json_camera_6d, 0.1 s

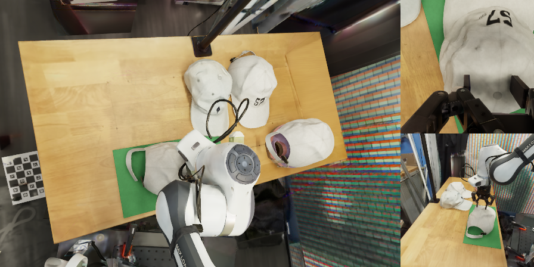R -43 96 786, -34 12 93, -3 99 -14, 50. Camera 886, 38 -12 -92
{"arm": {"position": [-0.043, 0.096, 0.786], "rotation": [0.939, 0.077, 0.336, -0.031, 0.989, -0.142], "gripper": 0.050}}

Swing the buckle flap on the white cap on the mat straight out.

{"arm": {"position": [-0.030, 0.092, 0.744], "rotation": [0.926, 0.082, 0.369, -0.029, 0.989, -0.146], "gripper": 0.050}}
